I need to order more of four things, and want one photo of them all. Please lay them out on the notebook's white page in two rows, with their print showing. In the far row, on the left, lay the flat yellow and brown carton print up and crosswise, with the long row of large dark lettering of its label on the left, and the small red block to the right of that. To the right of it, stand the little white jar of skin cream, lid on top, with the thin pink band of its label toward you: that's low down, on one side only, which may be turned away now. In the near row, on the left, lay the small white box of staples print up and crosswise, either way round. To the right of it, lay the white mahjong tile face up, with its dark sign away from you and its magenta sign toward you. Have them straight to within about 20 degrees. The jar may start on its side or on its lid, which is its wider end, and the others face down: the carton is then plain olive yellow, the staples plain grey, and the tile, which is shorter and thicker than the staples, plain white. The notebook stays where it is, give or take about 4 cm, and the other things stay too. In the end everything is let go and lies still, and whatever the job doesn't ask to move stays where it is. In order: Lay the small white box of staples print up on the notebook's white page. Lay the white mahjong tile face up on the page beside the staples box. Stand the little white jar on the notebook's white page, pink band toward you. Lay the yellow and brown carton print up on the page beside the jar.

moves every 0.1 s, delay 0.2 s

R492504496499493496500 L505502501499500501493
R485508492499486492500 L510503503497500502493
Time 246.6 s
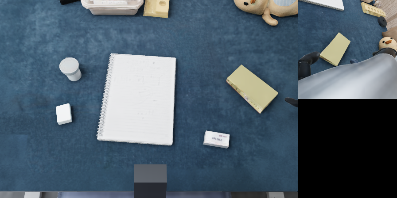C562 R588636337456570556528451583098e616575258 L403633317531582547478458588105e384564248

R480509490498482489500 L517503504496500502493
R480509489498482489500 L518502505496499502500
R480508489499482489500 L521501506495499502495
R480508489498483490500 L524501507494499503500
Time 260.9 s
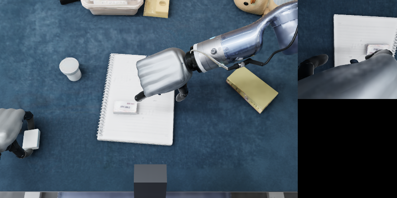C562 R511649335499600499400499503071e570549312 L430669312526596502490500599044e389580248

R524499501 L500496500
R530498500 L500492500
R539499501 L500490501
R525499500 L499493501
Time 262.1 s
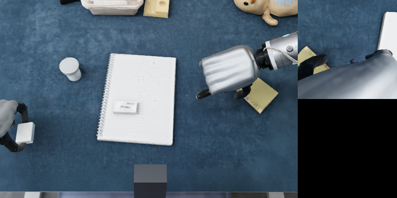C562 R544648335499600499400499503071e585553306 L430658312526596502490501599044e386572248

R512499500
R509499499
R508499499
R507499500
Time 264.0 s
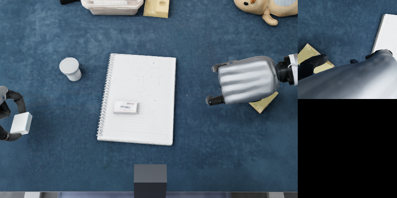C562 R546642331485597520401486497071e594551301 L432645314549586488495517598044e384548255

R480488491513499510500 L519472501489506487490
R489493495507499506500 L510485500494506495490
R488493495508499506500 L510488501495506495490
R482490493513498509500 L517482503490504488490
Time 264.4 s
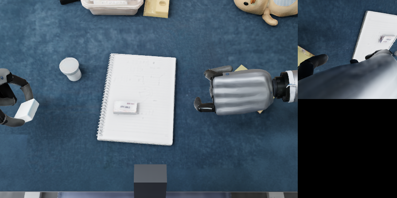C562 R538638327472589536404474490071e598553297 L439634315565571473505531595044e388533258

R478489488513498511500 L521480506491508488490
R478488489513498510500 L524483505491509488490
R478488489513497510500 L526486504491508487490
R479488490513497510500 L528488505491507486490
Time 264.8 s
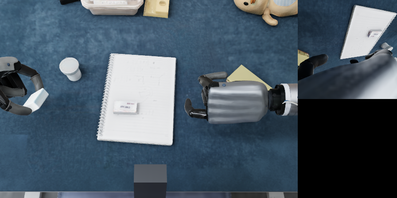C562 R532634324461577550408465482071e601558295 L446626317576553462515542589044e391529266

R479488489513497511495 L530493506490506486490
R479488490513498511495 L531496506490506485490
R478489490514498510500 L532500506490506485490
R478488490514497510500 L532502506490505485490
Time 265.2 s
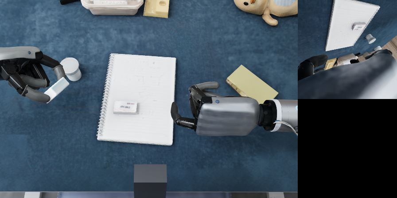C562 R523630319449560562415457471070e602566292 L458621321582530451531549581044e395531279

R479488489513497510500 L533503506489505485490
R479488490513497511500 L532505506489505484490
R487493494508498507500 L520504502494504491490
R489494495507499506500 L517504501495503492490
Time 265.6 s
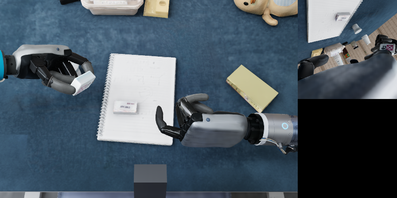C562 R515625315439539569422453458068e600575291 L470621324583503444547552571044e398542291

R488492495509499506500 L518503505493502491490
R486492494508498506500 L521504503493503490490
R492495497505499504500 L513502501497502494490
R494496498504499503500 L509501500497502496490
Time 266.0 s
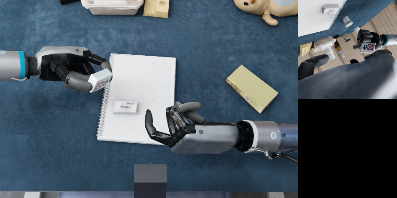C562 R510622312435525572428451451068e598581290 L478623326580486441556551565044e402553297

R493496498505499503500 L509499502496502496490
R493495497505499503500 L511500502497502495490
R494496497504499503500 L509500501498501496490
R495496498504500503500 L508500501498501497490
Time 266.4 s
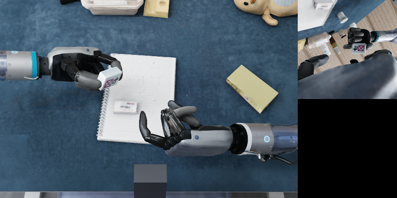C562 R508621311433518572430451447068e596585290 L482622327577478441561550561044e405558300

R494496499504500503500 L507499502497501496490
R494496499503499502500 L508499502497501496490
R496497499503499502500 L507500501498501497490
R498497499 L504500501
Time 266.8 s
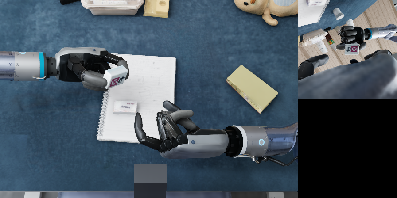C562 R506620310432512572433451444068e594587290 L485622328575471441565549558044e407562302

R498498500
hold
hold
hold
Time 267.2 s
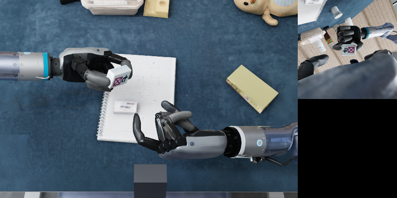C562 R505619309431509572434452443068e593588290 L486622328574469440566548557044e408564302

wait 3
R502499504492501502500 L503500500499496497490
R504498507485502504500 L506501499498492495490
R506496508482503505500 L507501499497489494490
R506497507482502504500 L507500501498489493490
R507496508482502504500 L507500502498489493490
R507496508482503504500 L507500501497489493490
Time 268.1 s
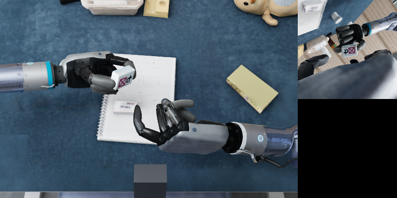C562 R505618312432520570436438455068e594588289 L489622327578463449563545563044e406568299

R508497508482503505500 L507500501497489493490
R508498508481502504500 L507500501497489494490
R508497508482502504494 L507500501497489494490
R507497508482503504494 L507500501497489493490
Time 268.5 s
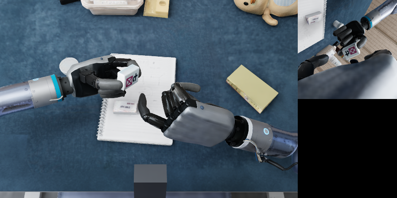C562 R508616315432534565439425475068e596586288 L492623327580454462557541571044e403575294

R507498508482503504500 L507500501497489493490
R507498508481503504500 L507500500497490493490
R507498509481503504500 L507500501497490493490
R507498509482502504500 L507500501498489493490
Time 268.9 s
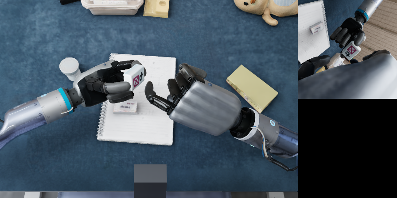C562 R510614318431546556444417498062e599583287 L495623327580446475550539577044e401583287

R507498509482502504500 L507499501497489493490
R506499509482503503500 L507499500497489493490
R503501509482503503500 L507499500497489493490
R500503509482502504500 L507500501497489492490
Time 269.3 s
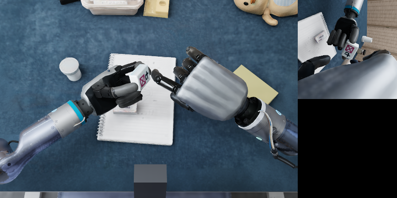C562 R512613322429555544450416522062e601580287 L498623327578438488542537583044e403593279

R494508509484502504500 L506499501498489492490
R489512509486502503500 L506499501498490493490
R491508505492501501500 L503499501499494496490
R492507504
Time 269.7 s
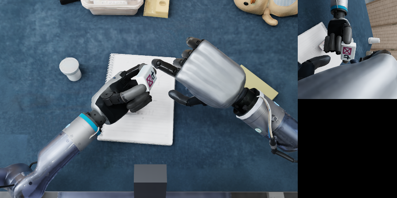C562 R511615325427560532455422543062e601578288 L501623327572430502534536587044e408602272

R491507504 L498500502
R491508504
R493506504
R496504502
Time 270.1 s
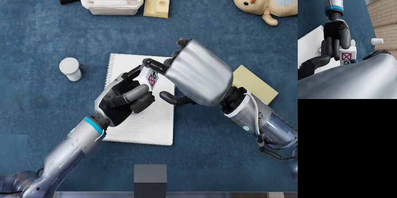C562 R507618327427561530455424547062e599580289 L502623327570428504532536588044e410604269

R496504502
R496504502
R495505503
R497503502
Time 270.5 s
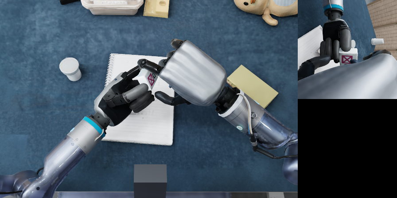C562 R505620327427561530455424547062e597582290 L501623327570428505531536588044e410604269

R498503502499500500484
R497503502499500500484
R498502501500500500460
R500501500500500500460
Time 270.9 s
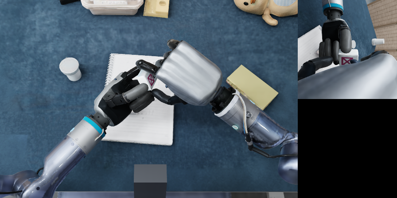C562 R503621328427561530455424547048e596583290 L501623327570428505531536588044e410604269

R501501501500500500471
R501501501500500500471
R501501500500500500471
hold
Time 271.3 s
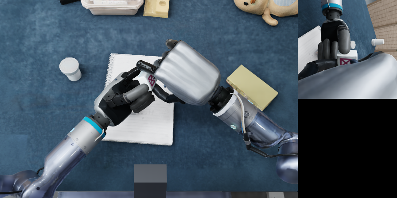C562 R503621328426561529456424547033e596584290 L502623327570429504531536588044e410604269

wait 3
L500499500499500500525
L500499500499500500525
L500500500500500500521
L501501499500500501507
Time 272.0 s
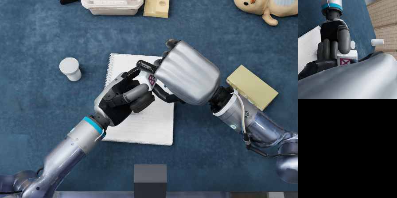C562 R503621328426561529456424547033e596584290 L501623327570428505531536588049e410604269

L502501499
hold
hold
R504497498 L491509499501500501500
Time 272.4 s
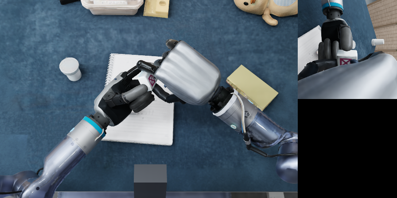C562 R503621328426561529456424547033e596584290 L501623327570429505531536588058e409604269

R509493497 L483518499501500503500
R512490496501498496490 L482518499503500511500
R513489496502497492490 L485512501505499517500
R513493497502496491490 L483510505504498519505
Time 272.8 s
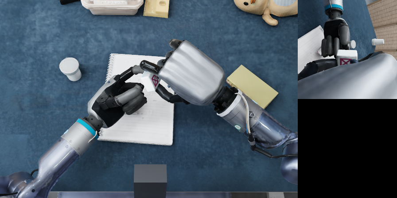C562 R505620328427562529455424547033e597581290 L497627328573432505529537588058e408603269

R514498498501495491490 L482510508503497519505
R511506500501495490490 L482508509503497518500
R507511502502495490490 L483508509503496518500
R503514503502495491490 L483507510503496518500
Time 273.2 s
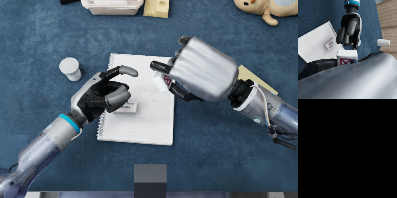C562 R511618327434570527443430543033e601571292 L491631329589454503516537592059e401597267

R502515504502496491490 L482506511502495518500
R501515503502496491490 L482505512501494518505
R501515503501495490490 L482505511500494517505
R500515503501495490490 L483505511500494517505
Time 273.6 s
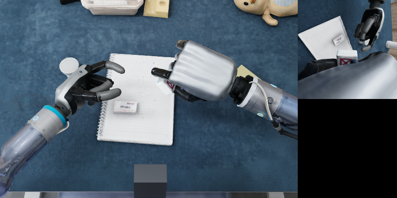C562 R512624328442577525432437538033e600566294 L484634333598481506501534594060e396592263

R500515504502495491490 L483505512500493517500
R499516503502496491490 L483504513499492516500
R499516503502496490490 L483503513498492517500
R499515503501495491490 L484503513498493517505
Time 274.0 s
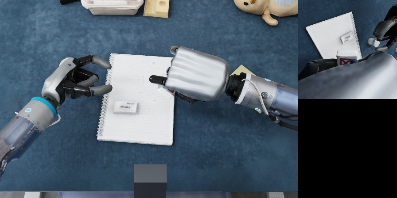C562 R513630329451584523422446532033e598563297 L478637337599507514485530594062e394589262

R499515504501495491490 L484504513497493517505
R499516503502495490490 L484505513497492518505
R498516502502496490490 L484504513496492517500
R499515503502496491490 L486504512495493517500
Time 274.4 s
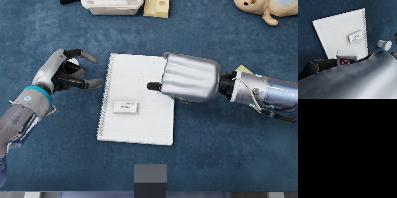C562 R512637330461589522414456526033e594561300 L471638342592534522468526591064e395587271

R499515503501496491490 L486504513495493517500
R498515503501495491490 L487504512495494517500
R498516502501495491490 L487505511494494517500
R498516502502495491490 L488505511493494517505
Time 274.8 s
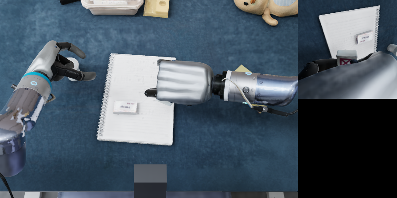C562 R512643332472593523408467520033e591559303 L465640348577557527453522586064e401587282

R498516501502495490490 L488506511493494518505
R498516501501495490490 L488506511492495518500
R498516501501496491490 L489506511492495517500
R498516502502496491490 L489506511492496517500
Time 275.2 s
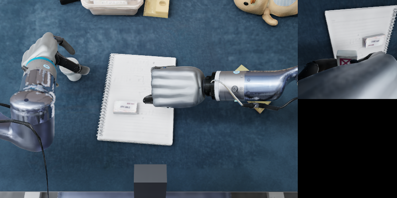C562 R512650332483596523403480514033e586557306 L459643352558578526442516580066e410586294

R498516501501496491490 L490508510491496517500
R498516501501495491490 L490509509491497517500
R498516501501495491490 L492510508491497517500
R498516500501497494490 L493511507491498516500
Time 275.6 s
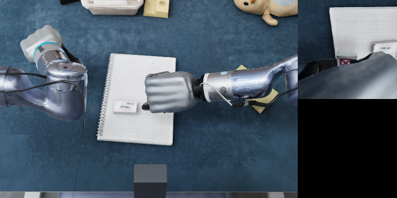C562 R512657333494597524401492508033e581557308 L453646357534592519434510574066e422584303

R499514500501498497490 L497510506492499514500
R499511499 L498508504494499510500
R500508499 L501508502496500507500
R500506499 L501508500496500505500
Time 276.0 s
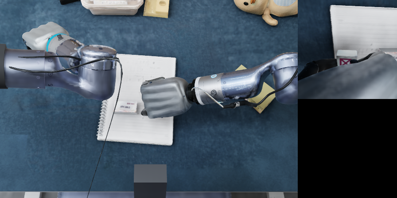C562 R511663333500597526400499504033e576559310 L450650360513599508430504571066e433583308

R500504500 L502508500497501505500
R499504500 L501508500497500505500
R499504499 L501508500497501505500
R499505499 L501508500497501505500
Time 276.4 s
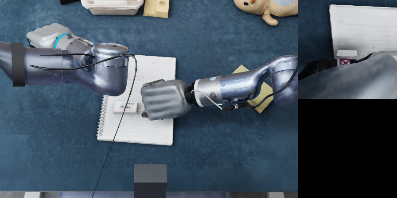C562 R511665333501597526400500504033e576561310 L449653361505600504429501570066e438584309

R499503499 L501505500498501503500e510496503
L502502499e505495503
hold
hold
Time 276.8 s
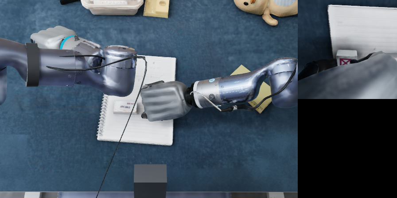C562 R511666333501597526400500504033e576562310 L450655361500600500429500570066e442584309

hold
L500508500
L500516501
L501517500
L501513499
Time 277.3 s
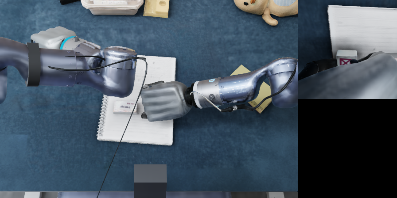C562 R511666333500597526400500503033e576562310 L449657361500600500429500570066e443584309

L500509499500500500484
L500507500500500500484
L499504500500500500460
L500502500500500500460e503497502
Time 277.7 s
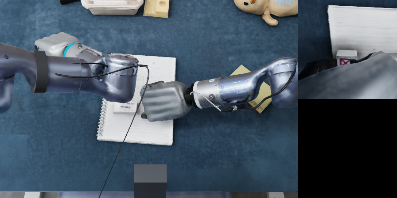C562 R511666333500597526400500503033e576562310 L450662361500600500429500571061e445587308

L500501500500500501460e503497502
L500500499499500501460
L500501499499500500460
L500495499
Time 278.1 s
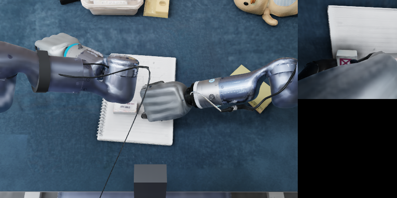C562 R511666333500597526400500503033e576562310 L450662361500600501429499570044e445586309

L500488500
L499474500
L498463500
L499474502
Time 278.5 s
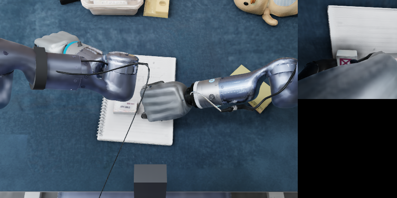C562 R511666333500597526400500503033e576562310 L450659360500600499429501571044e444585309

L498491501
hold
hold
hold
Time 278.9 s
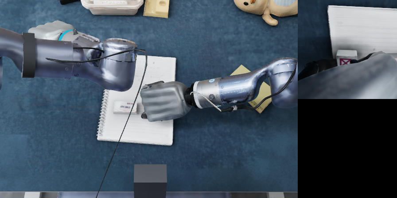C562 R511666333500597526400500503033e576562310 L450651361500600500429500571044e442580311

hold
R500499500500500499525 L501500500500508500490
R500497500500500499525 L502501499500516500490
R500497501500500500520 L501502500501518500490
R500498502500500500505 L501502500501518500490
R500488501500502500500 L502501500500519500490
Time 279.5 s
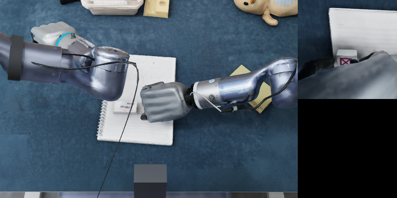C562 R511666332501597525400500503046e576561310 L451652360500600500440501580044e437579311

R501476501501503500500 L501501500500519501490
R503474504500510501506 L502501500501519501490
R507479505499517502506 L502501500500519500490
R513485504498520502507 L502501500500519500490
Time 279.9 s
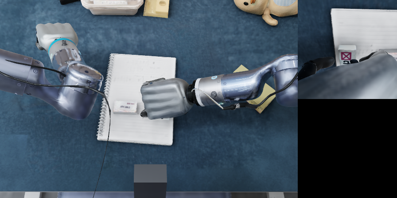C562 R511660333501597525400499507048e579557309 L452652360500600500463500593044e427575310

R517488504498521503506 L502501500500519500490
R518490505498521503508 L503502498500519500490
R519492504497521503506 L503501499500519500490
R518493505497520503508 L503501499500520500490
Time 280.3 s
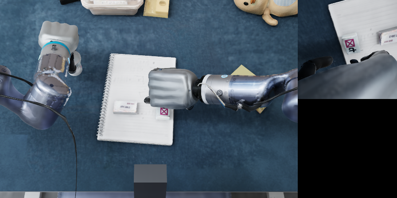C562 R516654335505597525405496532054e589556304 L453653359500600500489500599044e418570307

R519494505497520504506 L503501499500520500490
R519494505498520504508 L502502498500519500490
R520495506498520503506 L502502498500519501490
R520497505498520503508 L502502498500520501490
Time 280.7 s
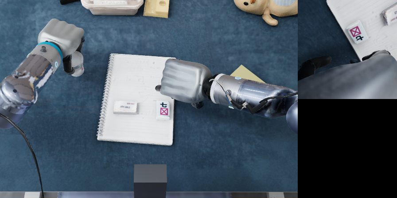C562 R524651337507598521418494557060e595557300 L455653359501600500516500599044e410564304

R520498504498520502506 L502503498500520501490
R519499503498519503508 L501504498500520501490
R518498504499519503506 L501503497500520501490
R519498505499519503508 L501502498501520502490
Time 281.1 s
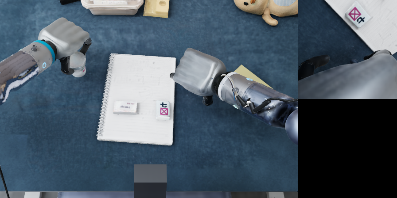C562 R532650340509598517437492577066e596559299 L456654359501600500542499591044e404560299

R518499505498519503506 L501503499501520502490
R519500506499519502508 L501504499501521502490
R518500505499519503506 L500505499502522503490
R518500504499519503507 L500506498502523504490
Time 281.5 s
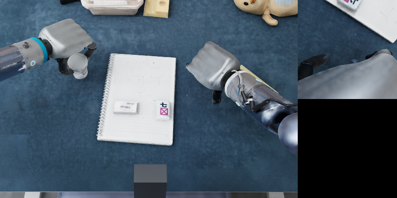C562 R540649342509599513461492592073e596563298 L457654358503600499563499578044e400561295

R518500505499519503506 L502504498502523503490
R517501505499519503508 L503503498502521501490
R515502504499516502506 L502504498502519501490
R511502503499512502500 L502503497500514501490
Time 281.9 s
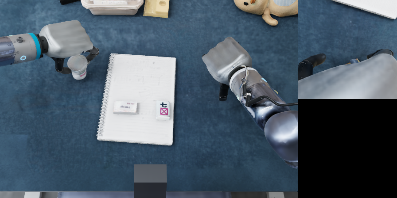C562 R548649344509599510487491599079e595568298 L457656358501600499582500558044e406560301

R508501502499509502505 L502505497500507501490
R507501502499507501505 L502508498500503500490
R506501501499506501500 L500510499
R504501501500506501500 L499509499
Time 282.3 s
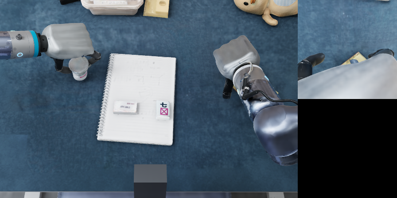C562 R552650346508599507503493600083e594571298 L458657358500600500590500544044e411563304

R504501502500505501500 L500508498500501500490
R505501501499505501500 L499508499
R504500501499504501500 L499507499
L499504499
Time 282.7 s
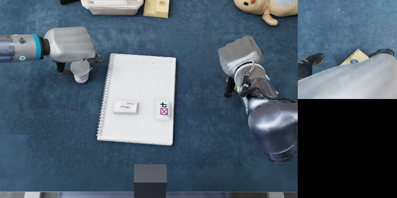C562 R554650346507600506511493599083e593573298 L458660358501600500590499543044e412566304

L500501499
L499501499
hold
hold
